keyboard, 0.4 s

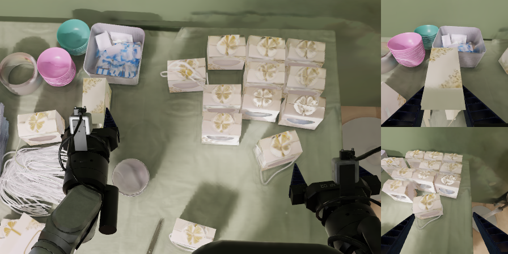R 264 987 209, -11 58 80, 99 1 12, 103. L -222 1110 359, -4 40 91, 100 0 4, 54. Camera 1172, 0 96 28, 100 0 0

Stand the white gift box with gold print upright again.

L> x6
